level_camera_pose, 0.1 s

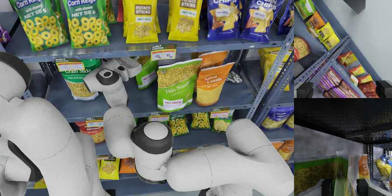R -65 641 880, 70 -9 70, 71 -1 -71, 32. L -498 896 336, -15 88 45, -52 32 -79, 78. Camera 865, 0 74 68, 100 0 0
R484660470570491570571499429032 L376724334485588545448532421078

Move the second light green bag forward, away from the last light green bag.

R484661471575495566566497425035
